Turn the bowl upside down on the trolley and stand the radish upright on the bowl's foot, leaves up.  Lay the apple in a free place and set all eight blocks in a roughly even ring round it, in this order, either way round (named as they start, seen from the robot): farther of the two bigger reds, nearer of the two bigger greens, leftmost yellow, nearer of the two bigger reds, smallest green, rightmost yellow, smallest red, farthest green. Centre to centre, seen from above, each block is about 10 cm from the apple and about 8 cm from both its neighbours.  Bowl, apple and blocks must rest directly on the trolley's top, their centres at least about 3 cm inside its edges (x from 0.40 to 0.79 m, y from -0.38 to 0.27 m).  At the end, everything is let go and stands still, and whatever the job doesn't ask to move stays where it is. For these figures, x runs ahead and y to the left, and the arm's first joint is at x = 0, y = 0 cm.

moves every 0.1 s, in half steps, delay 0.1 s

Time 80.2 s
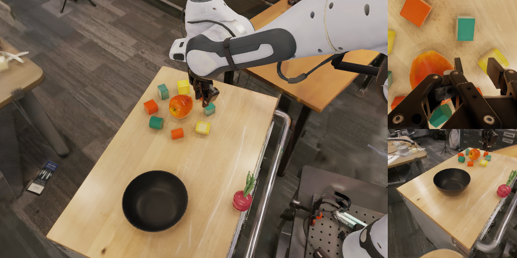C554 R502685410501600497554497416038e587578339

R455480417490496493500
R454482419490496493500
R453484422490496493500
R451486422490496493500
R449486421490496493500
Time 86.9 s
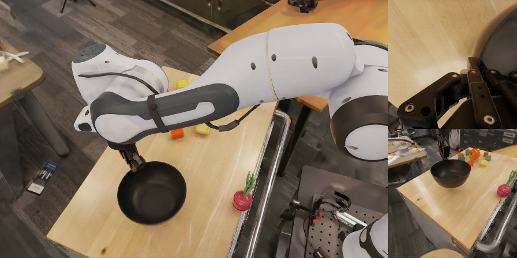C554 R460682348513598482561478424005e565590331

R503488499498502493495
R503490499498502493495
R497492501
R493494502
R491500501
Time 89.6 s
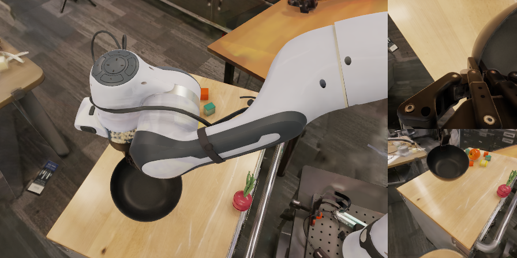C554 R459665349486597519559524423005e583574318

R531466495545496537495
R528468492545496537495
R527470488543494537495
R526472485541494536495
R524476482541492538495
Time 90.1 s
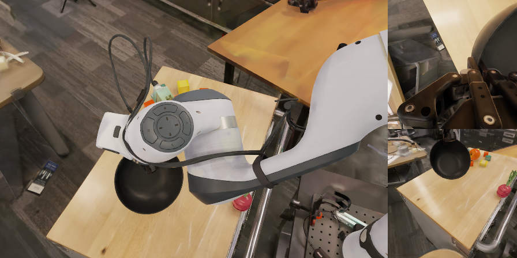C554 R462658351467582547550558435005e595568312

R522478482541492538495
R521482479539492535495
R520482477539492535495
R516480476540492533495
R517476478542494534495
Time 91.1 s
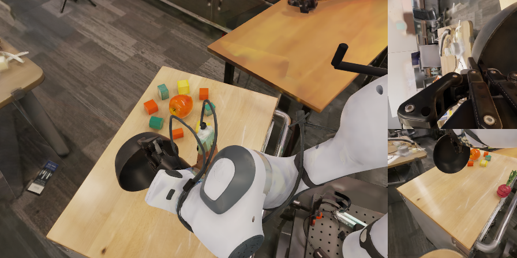C554 R467650351443524578514597481005e601567307

R499524477542492532495
R493540475542492532496
R489552476543490530496
R485568474534490525496
R483574474526490519496
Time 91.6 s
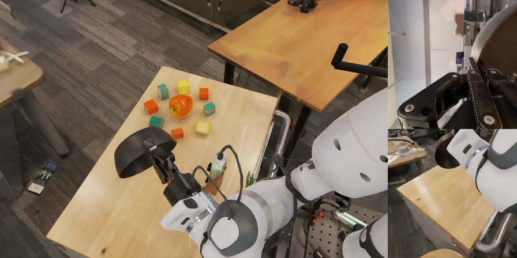C554 R470652352442488580493599510005e589570308

R481566475517492512496
R478556476509492505496
R477546480503492503496
R478538483502492501496
R480534483500492500496
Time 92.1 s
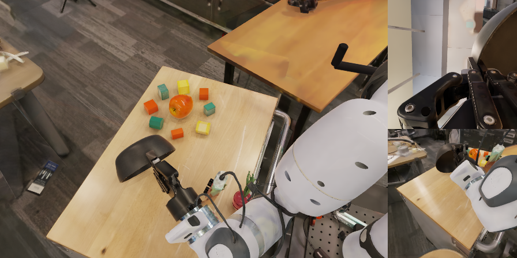C554 R470662351442476578485597520005e575578309

R480530483501494498496
R483530482501494498496
R483530482501494498496
R483534482498492499496
R484532484498492499496
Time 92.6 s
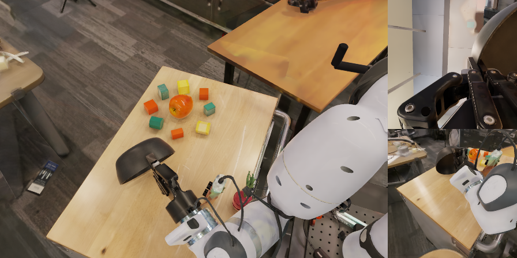C554 R470665350442475578485597520005e572580309

R484526484499492497496
R484520484501494498496
R482518484499494497496
R485518483499494497496
R485518483499494497496
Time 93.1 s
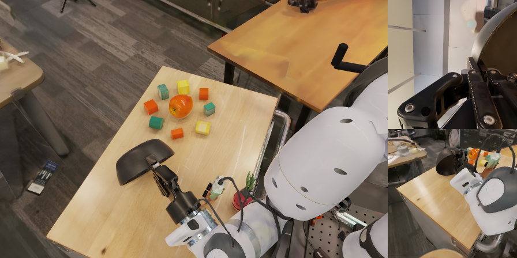C554 R469666350442475578485597520005e571581309

R486518485499494497496
R489518488
R492518491
R495518494
R497518497
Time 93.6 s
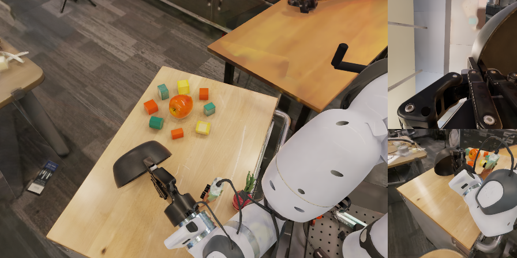C554 R468666349441474576484596521005e570581309

R497516497
R497516497
R499516497
R499516497
R499516497
R499516497
R499516497
R499516497
R512518481492498493514
R524518464485498487507
R532524458482500484510
R542518467482502484500
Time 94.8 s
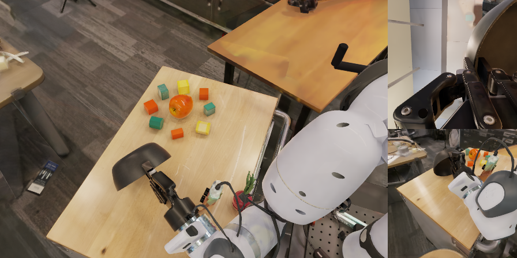C554 R467669345438478575485597517013e570581309

R548512480479506481517
R550500486477506478514
R550500486469506471529
R552494487467506471520
R550496495464506468535
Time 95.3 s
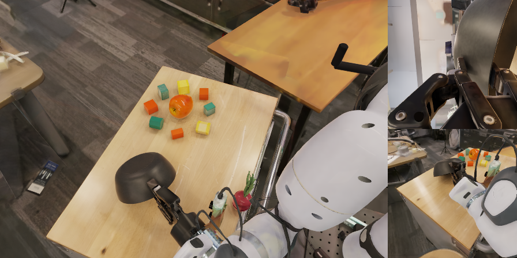C554 R470679337436500577499600499033e575577307

R546504500462506467527
R541512511463506465535
R534518517465506466526
R528520519466504468523
R521522519467504471514
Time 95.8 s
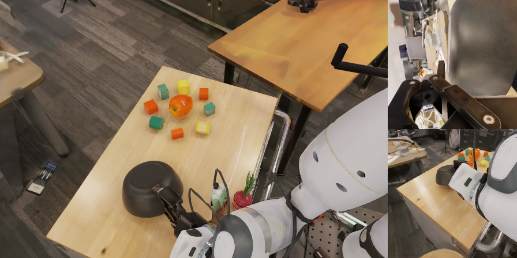C554 R475689334441538571523593470083e585572308

R517518518472504475505
R514516515476506478500
R520502504484506484500
R525492495491504489500
R539482475496504492500
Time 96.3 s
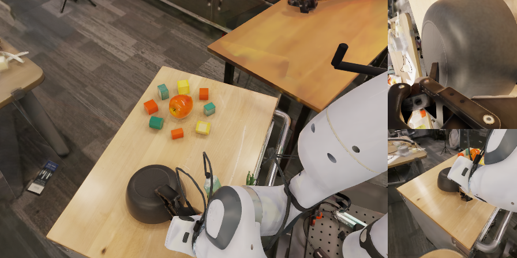C554 R476695334447556564534583456088e586571311

R554474460
R559458460
R558442468
R555422490506502489500
R554406509506502481500
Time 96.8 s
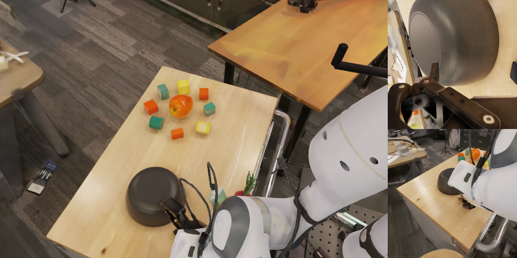C554 R481695324449560561538580453088e591570308

R565412518504500468495
R579424521501498458495
R594446521499496451493
R602460522499494449500
R605474520498494447494
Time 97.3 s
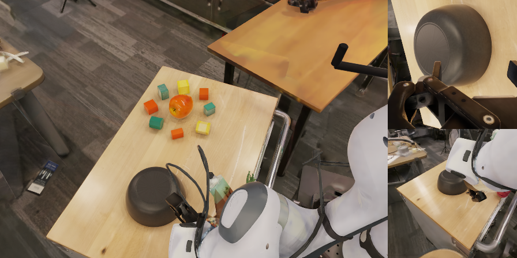C554 R490686324465572560559566454080e602566305

R605480518498494447500
R607482519498494445493
R608484517501494444500
R608484515499496443500
R609484513499496443500
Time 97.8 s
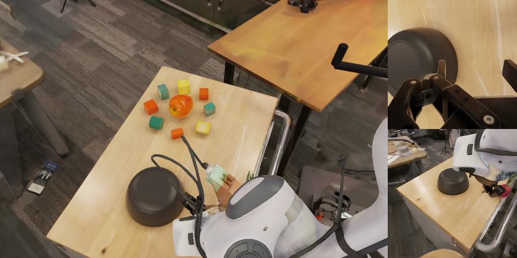C554 R503687325486582556578544456073e608565303

R601482511498496447500
R587480509496496453500
R575478507496498459500
R557478505497500470500
R551480504498500474500
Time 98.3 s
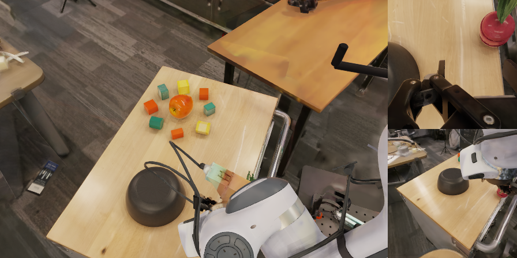C554 R517687326509583555589518459073e609565303

R547482502497502476500
R547484502496502478500
R546484502496502478500
R544486501496502478500
R544486501496502478500
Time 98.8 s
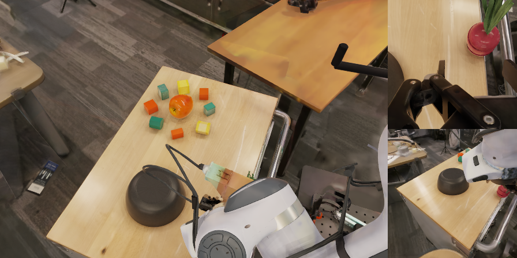C554 R521687326515582555591510460073e609565303

R540486500496502480500
R534484500497504484500
R528484498497504489500
R525482500499504491500
R523482499499504491500
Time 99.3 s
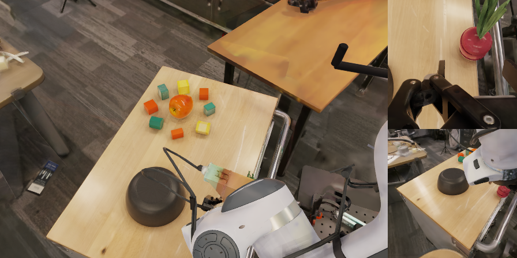C554 R523687327520581555592503461073e608565303

R523482499498504493500
R519484500497504495500
R513486500
R510488501
R506492500
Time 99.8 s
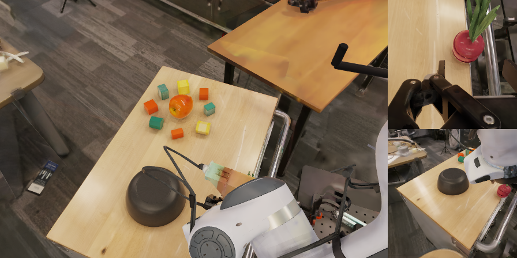C554 R526686326524581553591500459073e608565303

R504496501
hold
R504504501
R504504501
R504504501
R502504501
